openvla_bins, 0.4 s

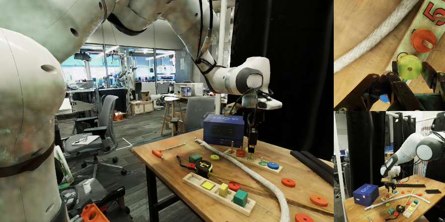R 335 148 658, 2 98 21, 39 -20 90, 35. Camera 355, -3 -98 -21

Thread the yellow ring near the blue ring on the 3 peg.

128 128 128 127 127 128 1
